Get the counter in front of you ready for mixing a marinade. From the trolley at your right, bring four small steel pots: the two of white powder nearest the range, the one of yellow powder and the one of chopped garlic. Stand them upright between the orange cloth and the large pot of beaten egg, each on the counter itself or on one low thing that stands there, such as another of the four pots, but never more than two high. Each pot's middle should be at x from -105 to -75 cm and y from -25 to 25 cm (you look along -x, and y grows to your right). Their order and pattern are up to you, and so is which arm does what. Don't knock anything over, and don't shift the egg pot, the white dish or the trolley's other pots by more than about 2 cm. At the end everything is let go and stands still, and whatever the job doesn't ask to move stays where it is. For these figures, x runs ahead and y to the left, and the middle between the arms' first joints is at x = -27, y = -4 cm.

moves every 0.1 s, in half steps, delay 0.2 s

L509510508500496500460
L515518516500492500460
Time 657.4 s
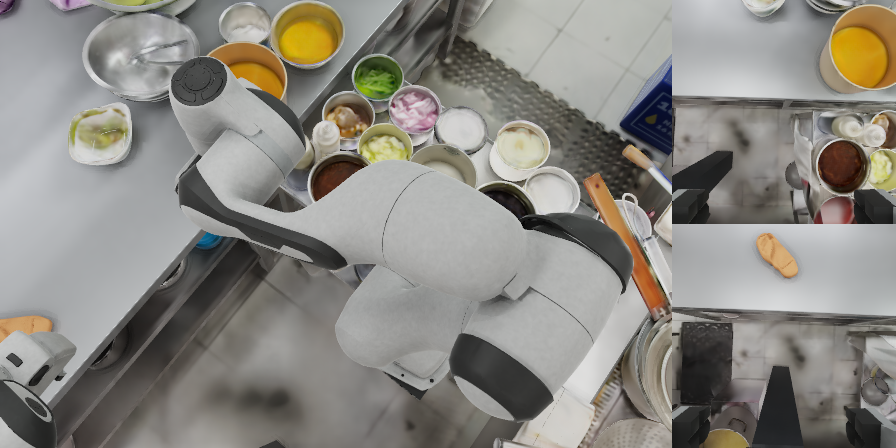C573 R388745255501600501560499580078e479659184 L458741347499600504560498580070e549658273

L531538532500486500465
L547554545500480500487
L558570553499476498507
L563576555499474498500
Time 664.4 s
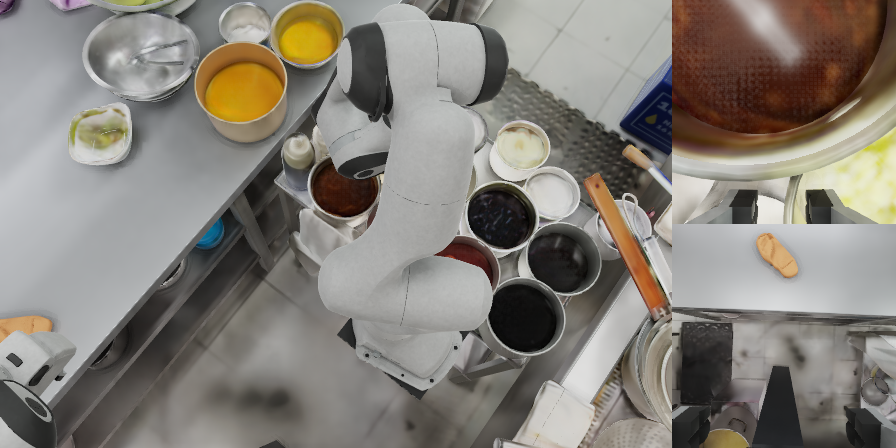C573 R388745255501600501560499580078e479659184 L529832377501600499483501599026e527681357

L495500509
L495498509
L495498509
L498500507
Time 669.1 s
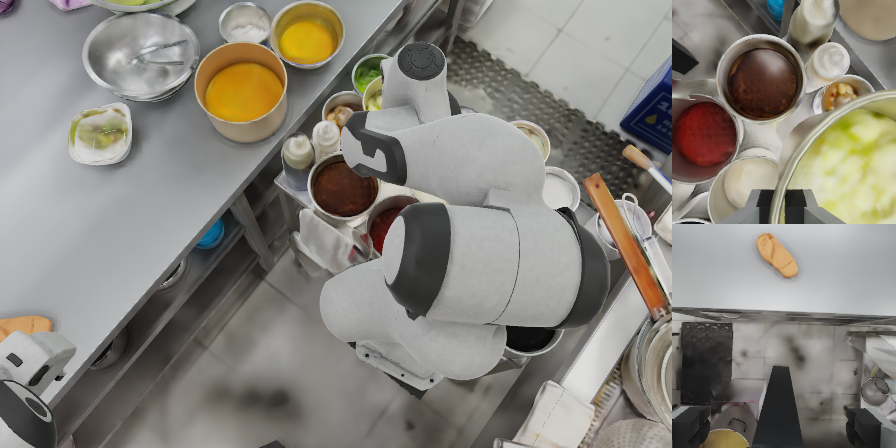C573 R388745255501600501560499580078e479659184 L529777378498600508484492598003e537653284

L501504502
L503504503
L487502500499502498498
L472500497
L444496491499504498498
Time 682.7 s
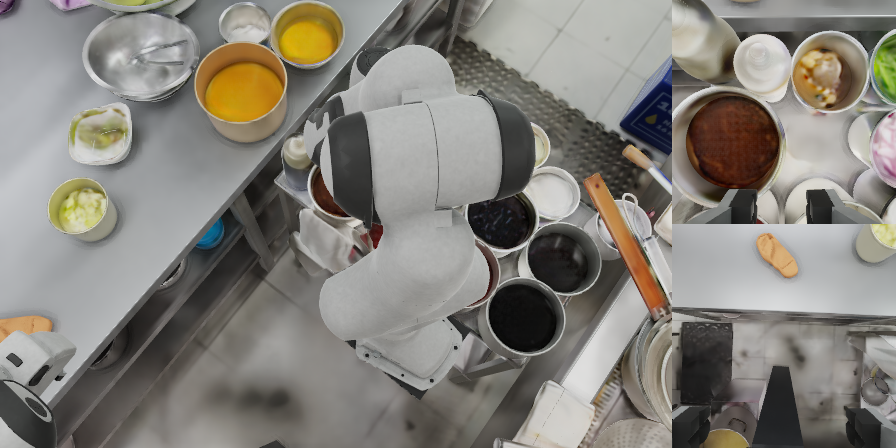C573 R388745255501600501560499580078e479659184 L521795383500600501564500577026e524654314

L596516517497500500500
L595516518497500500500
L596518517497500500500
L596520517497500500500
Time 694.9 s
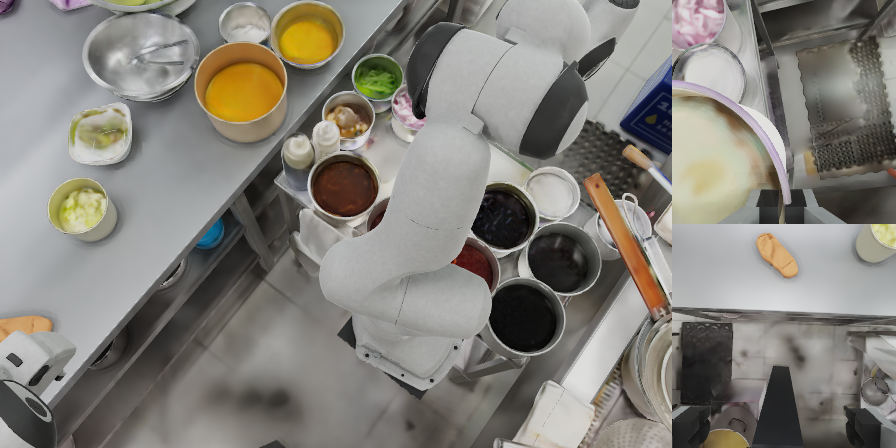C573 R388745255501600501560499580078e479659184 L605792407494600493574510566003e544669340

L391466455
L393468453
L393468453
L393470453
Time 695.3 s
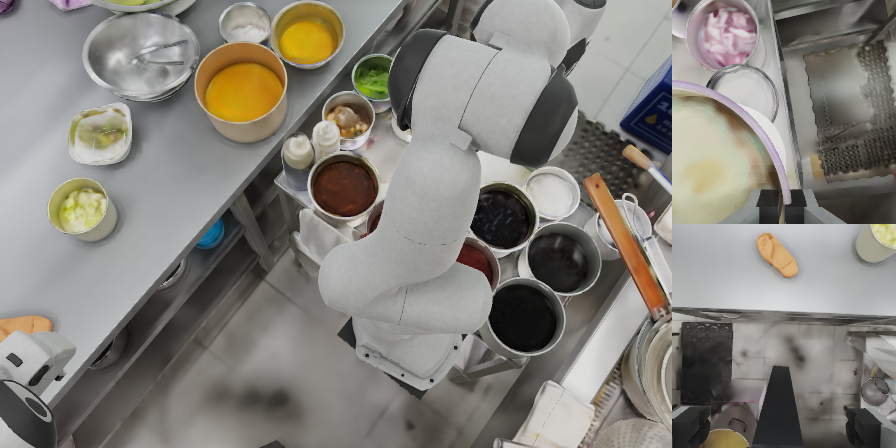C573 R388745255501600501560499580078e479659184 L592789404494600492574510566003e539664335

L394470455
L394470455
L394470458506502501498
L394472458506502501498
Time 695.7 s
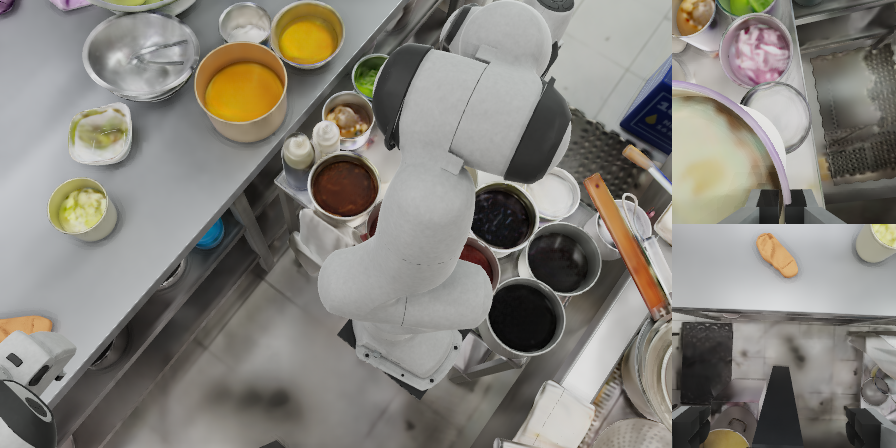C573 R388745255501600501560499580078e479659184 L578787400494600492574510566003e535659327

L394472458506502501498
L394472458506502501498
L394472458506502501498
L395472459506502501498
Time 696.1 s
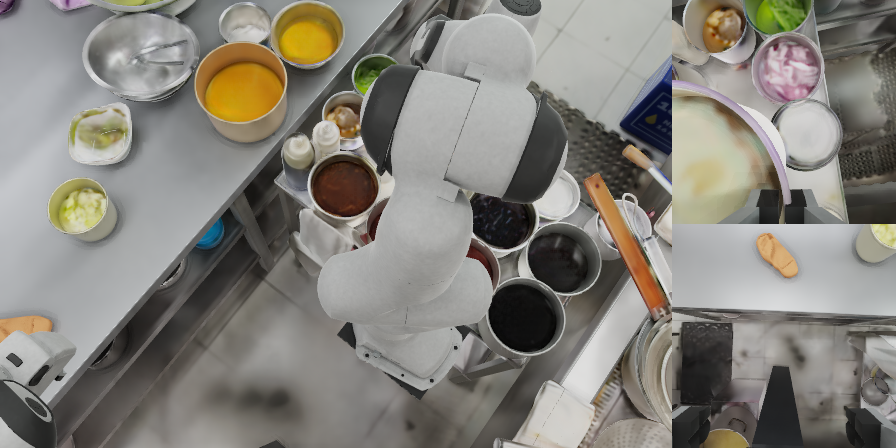C573 R388745255501600501560499580078e479659184 L561784397494600492575509566003e531656318

L395472459506500501498
L398474459506500501498
L398474459506502501498
L399474458506502501498
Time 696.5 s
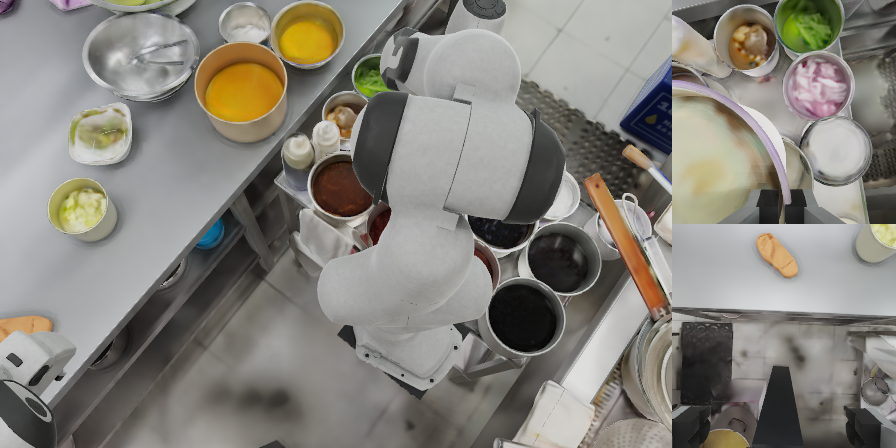C573 R388745255501600501560499580078e479659184 L548782394495600492574509566003e529654312

L399476458
L401476457
L402476456
L404478454
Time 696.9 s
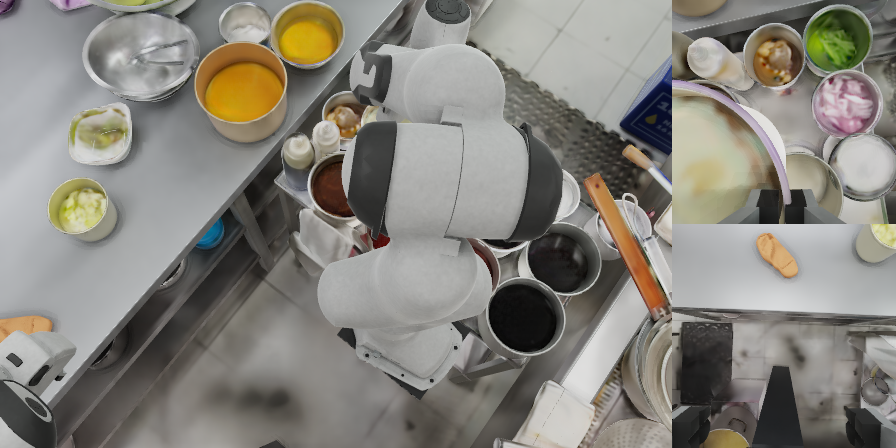C573 R388745255501600501560499580078e479659184 L532779390495600493574509566003e527652304

L404478454
L405478453
L404480452
L404480452
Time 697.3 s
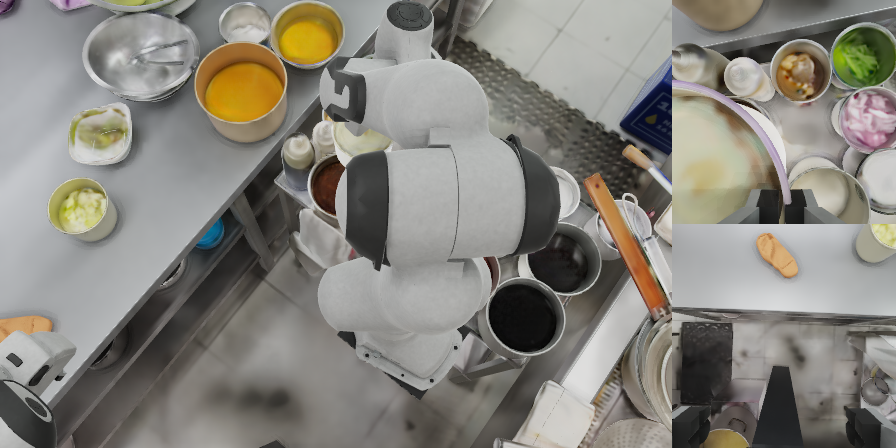C573 R388745255501600501560499580078e479659184 L518777386496600494574507567003e526652298

L404482452
L406482450
L407482449
L409482448
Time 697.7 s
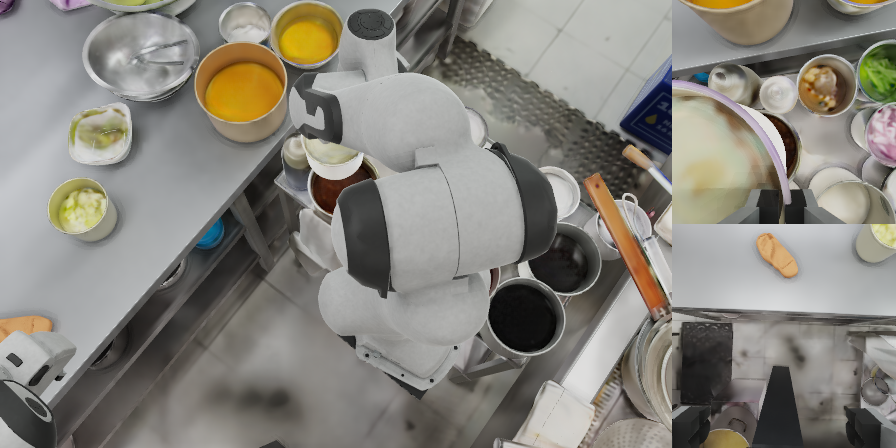C573 R388745255501600501560499580078e479659184 L505776382496600495574507567003e525651294

L409484448
L412484448
L412486448
L412486448
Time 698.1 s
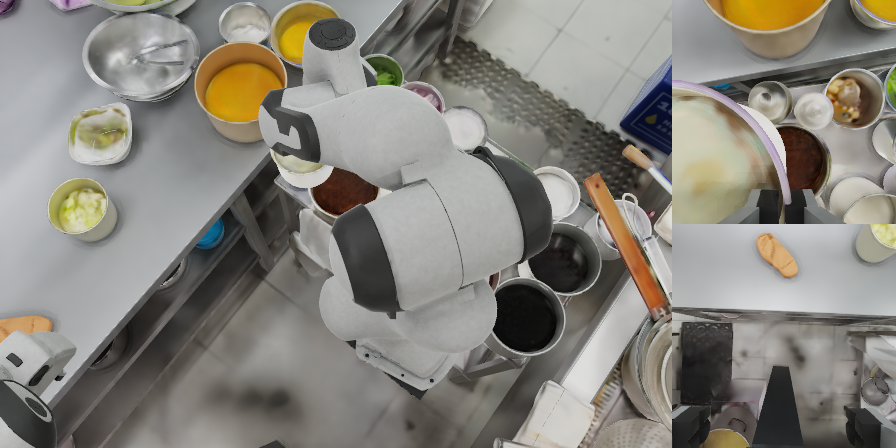C573 R388745255501600501560499580078e479659184 L491774377496600495574507567003e524652292

L413488447
L412488448
L413486450
L412486455
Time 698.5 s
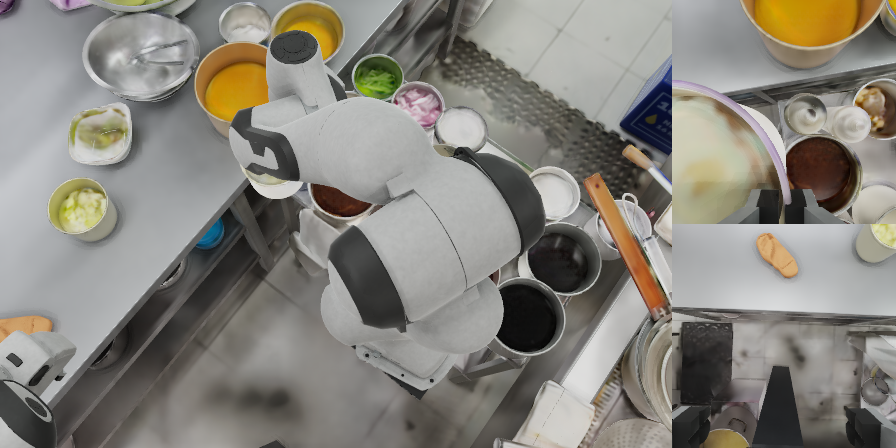C573 R388745255501600501560499580078e479659184 L477774371496600495574507567003e523652290

L411486457
L411490457
L411492457
L408496456
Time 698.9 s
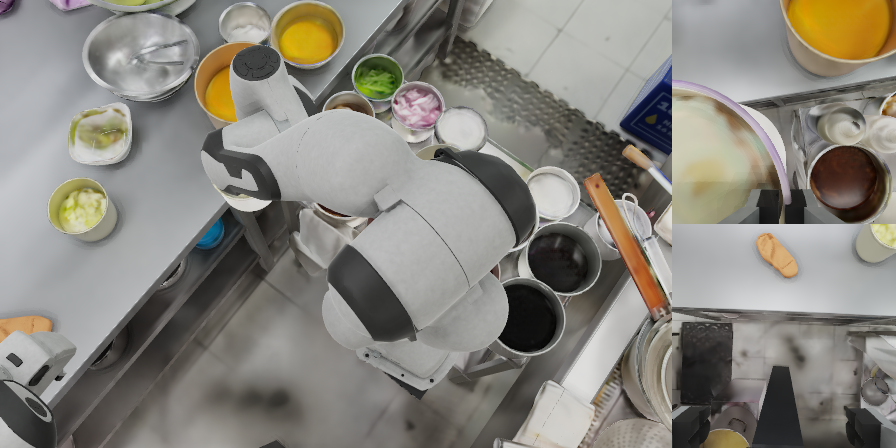C573 R388745255501600501560499580078e479659184 L463772363495600496574506567003e521652289

L406498458
L406500458
L406502458497504503498
L405502459497504503498
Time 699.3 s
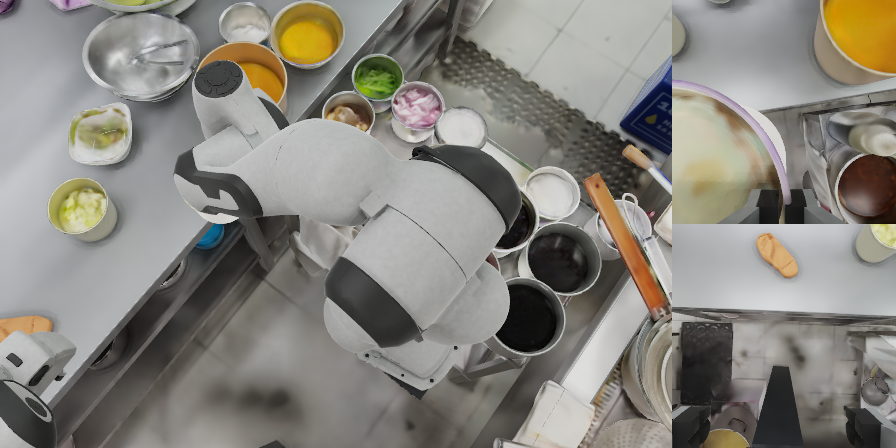C573 R388745255501600501560499580078e479659184 L451771358496600496574506567003e519652290

L405502459497504503498
L405504459
L403504460
L404504462
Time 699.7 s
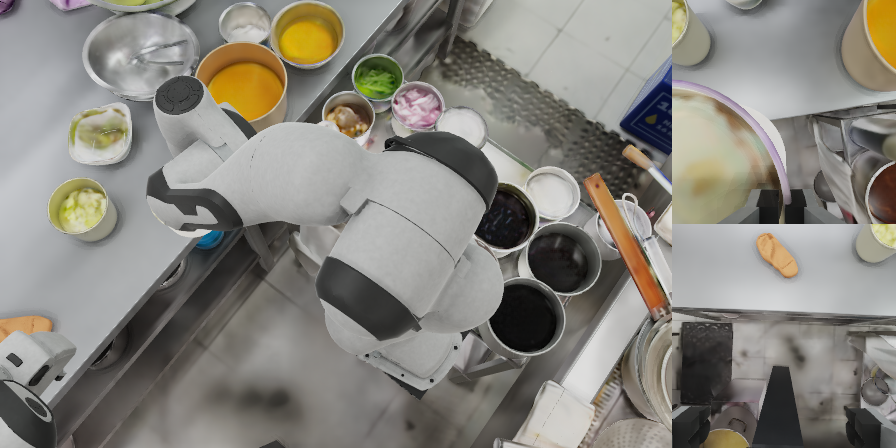C573 R388745255501600501560499580078e479659184 L436771350495600495574507567003e515652294

L406504463
L404504464
L404504464
L403506463
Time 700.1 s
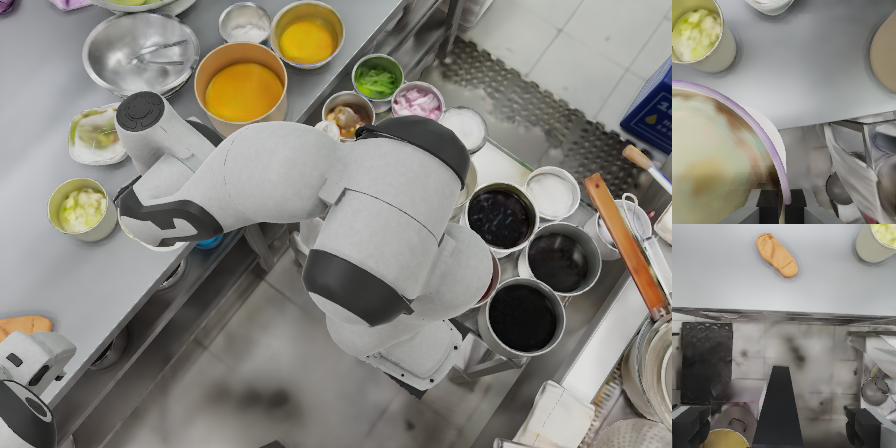C573 R388745255501600501560499580078e479659184 L423771344496600495574507567003e509653298

L402508461
L402510461
L403520460
L404530462
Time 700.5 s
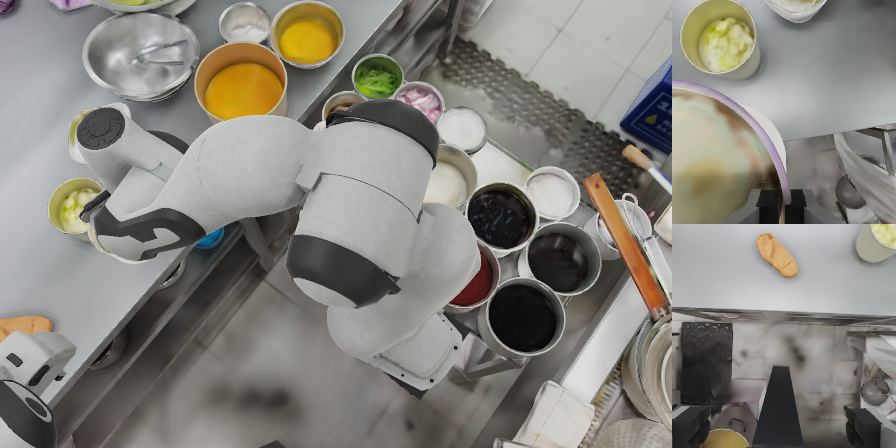C573 R388745255501600501560499580078e479659184 L412771338495600495574506567003e504655303

L406538463
L414556467
L423570472
L431580476
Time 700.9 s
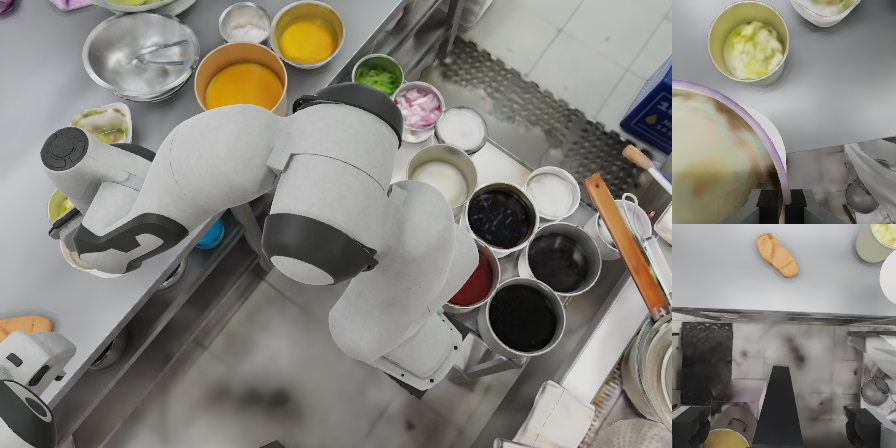C573 R388745255501600501560499580078e479659184 L400775332496600496574506567003e496658310

L446592484
L458598490
L467600494
L476596496
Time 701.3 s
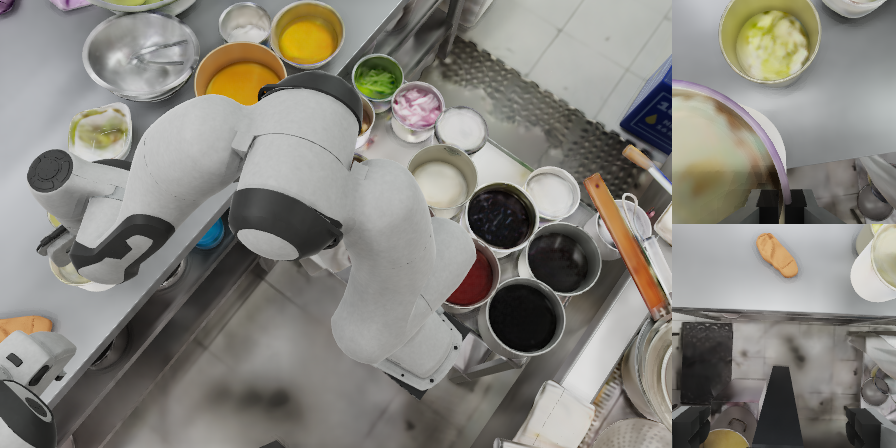C573 R388745255501600501560499580078e479659184 L393788329496600495574506566003e486665317

L480586498
L484568500
L486556499
L487544500
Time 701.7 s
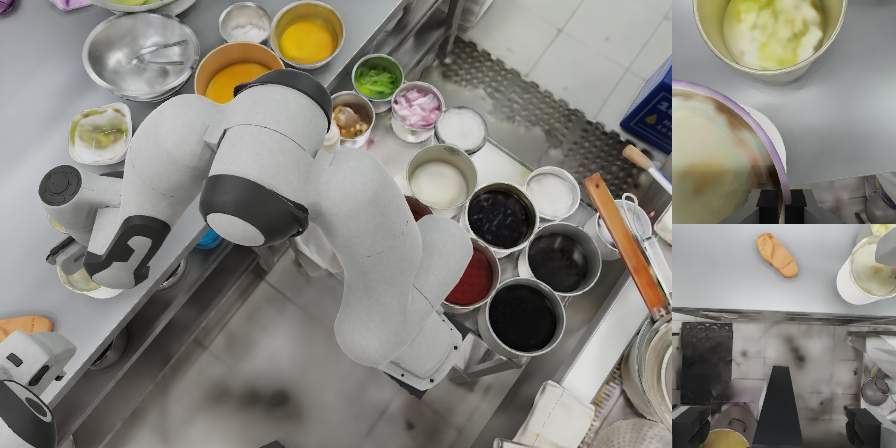C573 R388745255501600501560499580078e479659184 L392802329496600494575507566003e478672322

L489536499
L489528499
L490524498
L490520498
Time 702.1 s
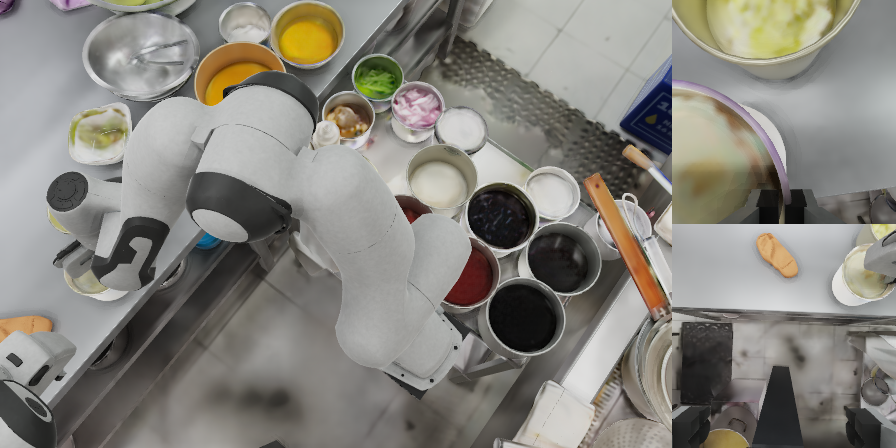C573 R388745255501600501560499580078e479659184 L391808329496600494575507566003e475675323

L493520498
L493516498
L493514498
L493514498
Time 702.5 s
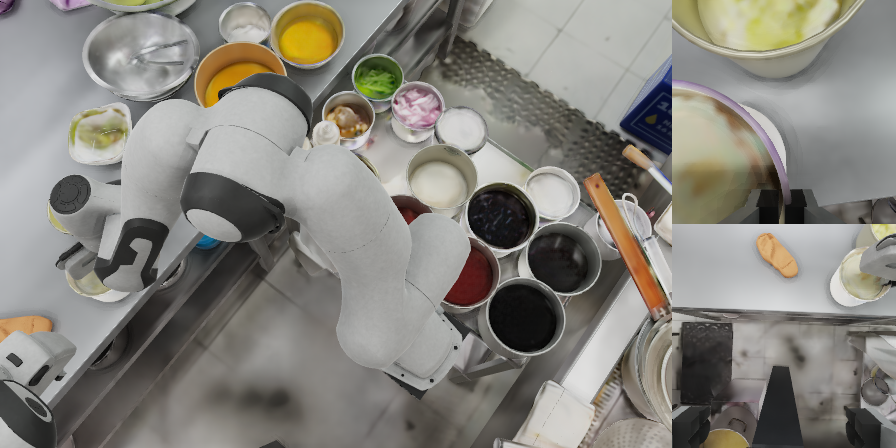C573 R388745255501600501560499580078e479659184 L391811329496600494575507566003e473677324

L493510498
L493506498
L493502498
L495502497
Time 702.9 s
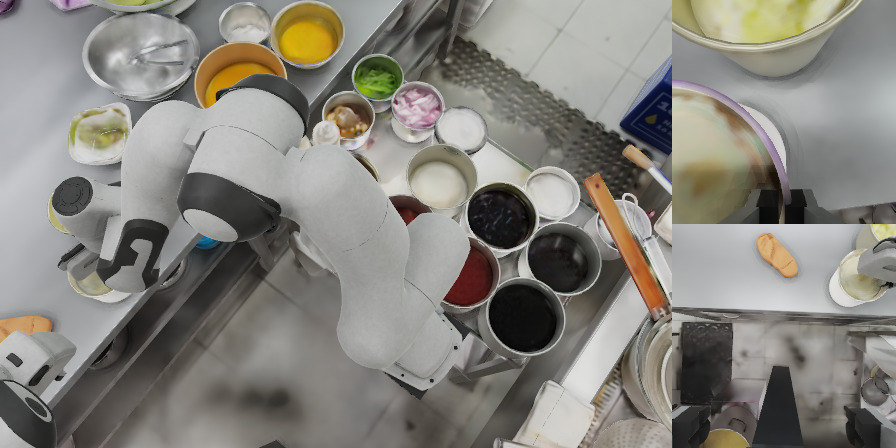C573 R388745255501600501560499580078e479659184 L391812329496600494575507566003e472678324

L496502498
hold
hold
hold
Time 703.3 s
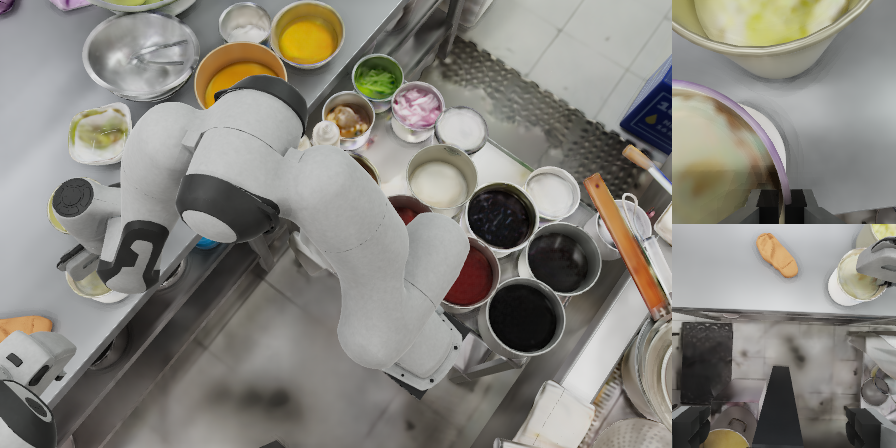C573 R388745255501600501560499580078e479659184 L390812329495600495575508566003e471678324

hold
L502496499500500500525
L502494499500500500525
L503482500502500499521
L506472498
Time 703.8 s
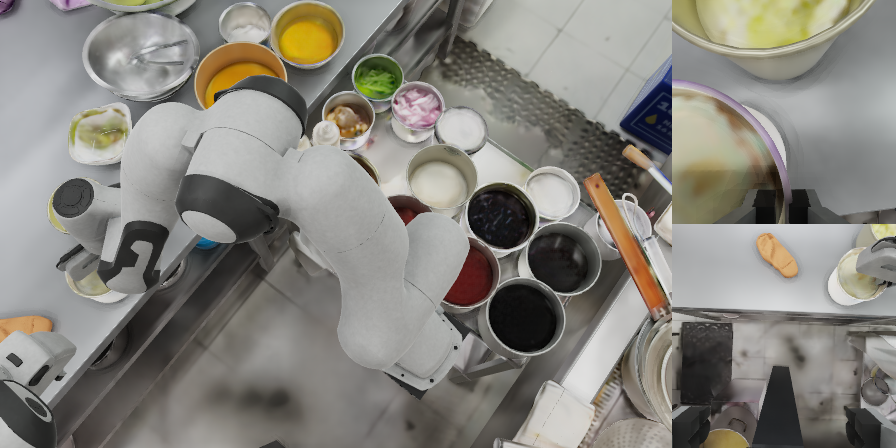C573 R388745255501600501560499580078e479659184 L389812329494600495575508566026e471678324

L512446498505500493500
L516424497505500491500
L546402509505504483500
L572390519503508482500
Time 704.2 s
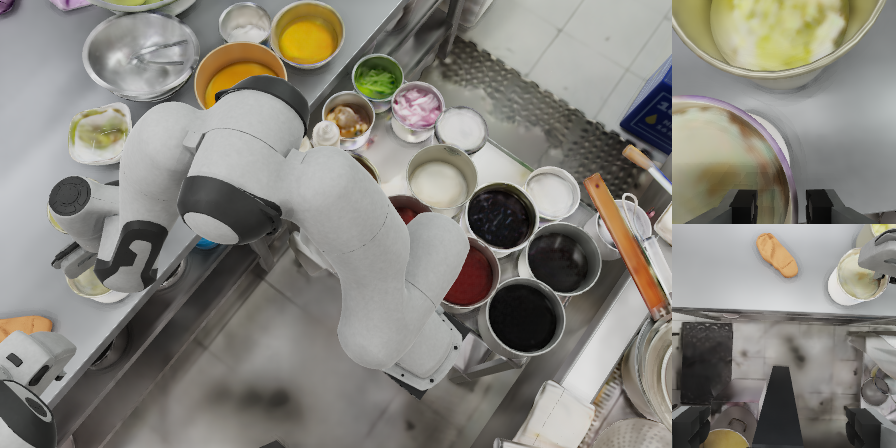C573 R388745255501600501560499580078e479659184 L388807330493600497575507566026e474675322

L600414527499512483500
L617444534496512485500
L626472534491510486500
L626490532490510488500
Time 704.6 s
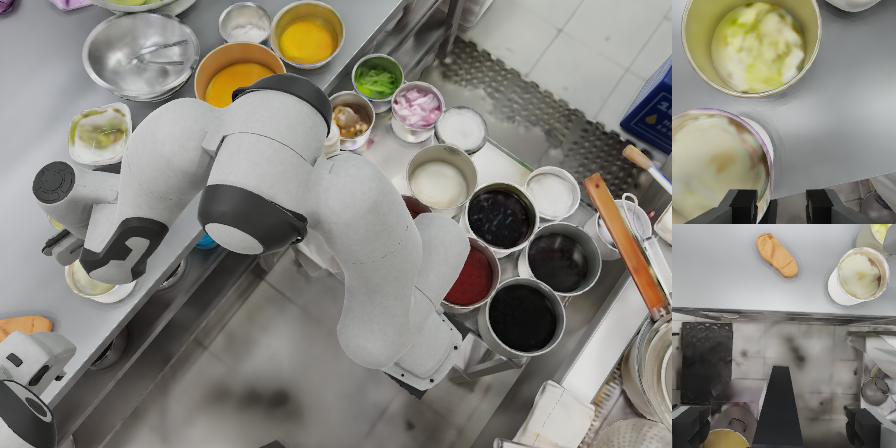C573 R388745255501600501560499580078e479659184 L394794335498600500579501561026e481668318

L623496531488510489500
L618498528490508490500
L615496528488508492500
L614494529489508493500
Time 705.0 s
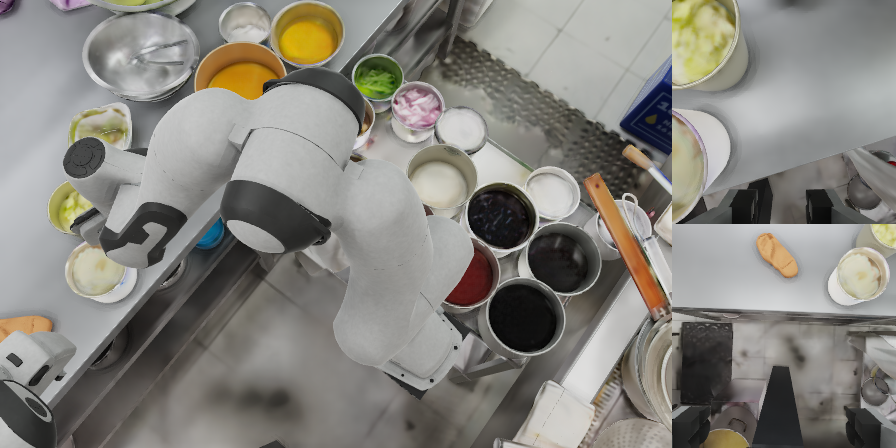C573 R388745255501600501560499580078e479659184 L409794342502600497583500555026e489663317

L614494529489508493500
L613494532489508493500
L615494530489510493500
L612494530489510493500
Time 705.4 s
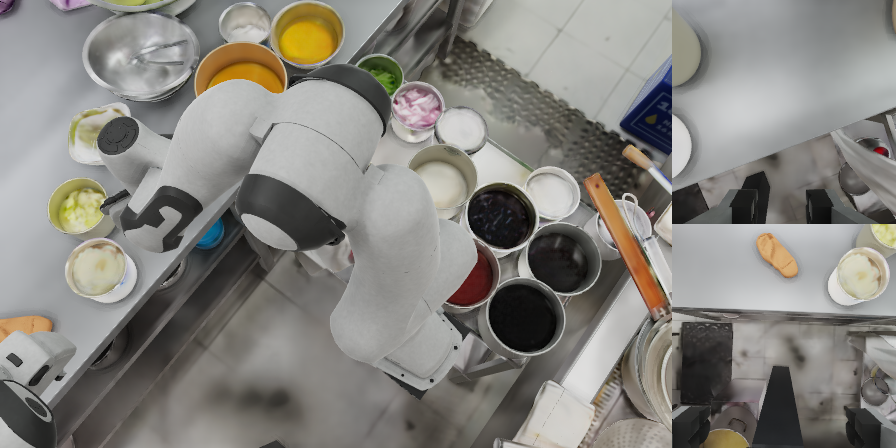C573 R388745255501600501560499580078e479659184 L422794348504600493587500550026e495660317

L612494527488510494500
L612494527488508494500
L611494526488508494500
L611494526488508494500
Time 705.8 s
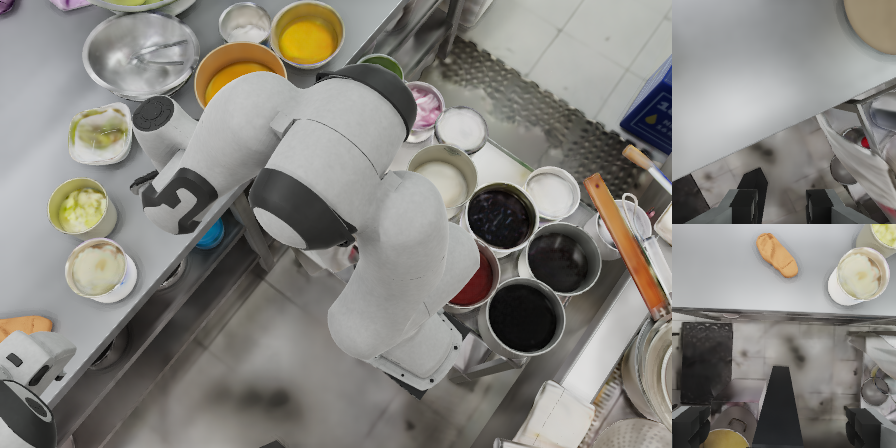C573 R388745255501600501560499580078e479659184 L437794356505599490591500542026e500658316

L608494526488508494500
L607494524486508496500
L606496522486510496500
L606496520486510499500
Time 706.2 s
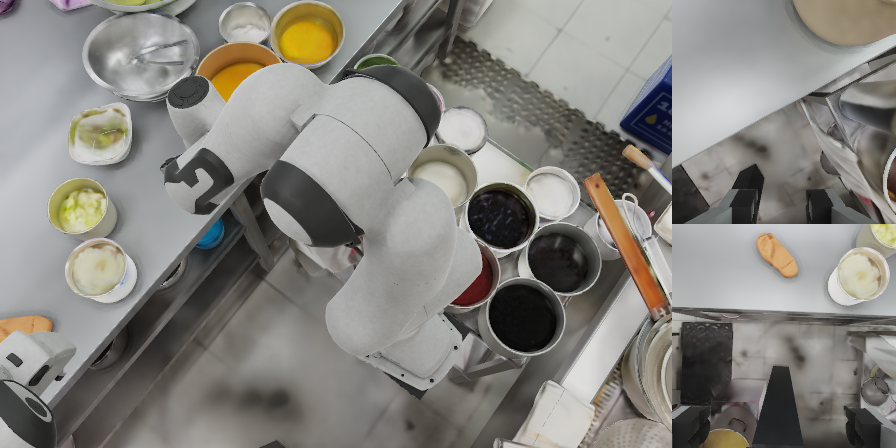C573 R388745255501600501560499580078e479659184 L451794363507599486593499537026e505657316

L605496518486510499500
L605496515486510499500
L605496515486510499500
L603496512486510499500
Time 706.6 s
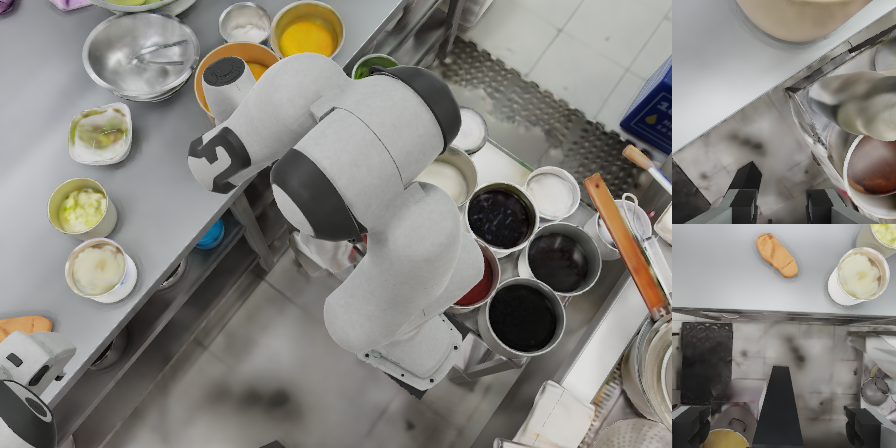C573 R388745255501600501560499580078e479659184 L465794370507598483595498530026e508656316

L603498509484510500500
L603498506484508500500
L603500506484508500500
L602500505486508501500
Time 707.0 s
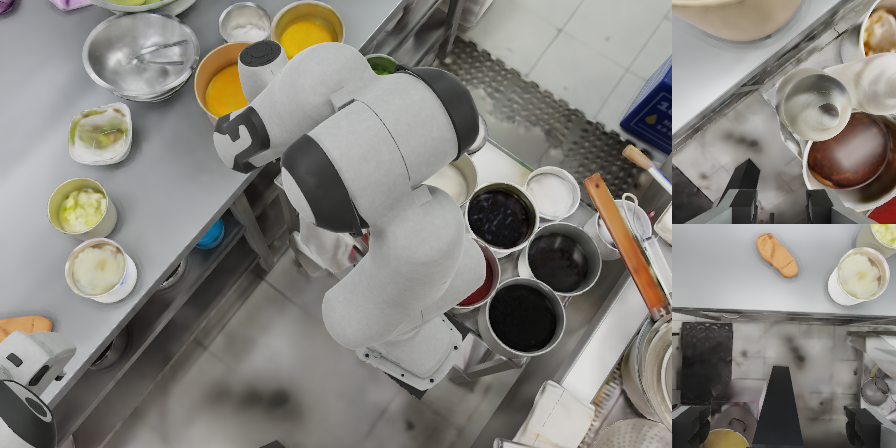C573 R388745255501600501560499580078e479659184 L479795375507597478597498523026e512656318

L603500504486508501500
L601502501486508501500
L602504499484508500500
L603504496484508500500
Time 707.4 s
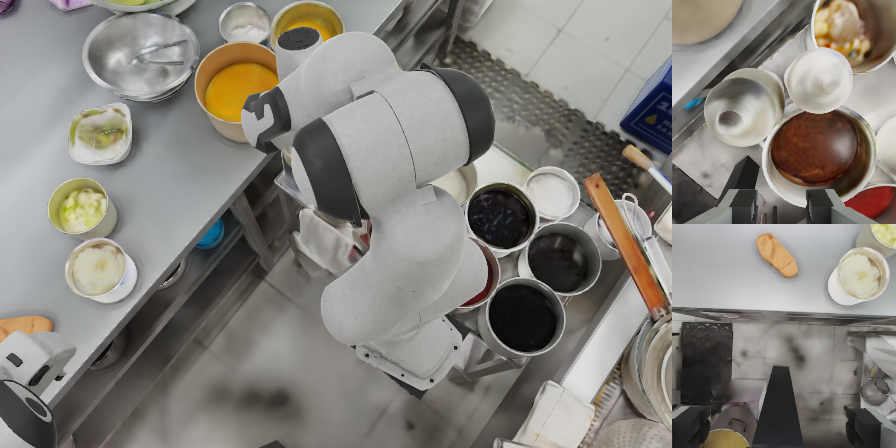C573 R388745255501600501560499580078e479659184 L493795379505597475599499515026e515656319

L600506496484508500500
L600508496486508501500
L600512496484508503500
L600514496484508503500
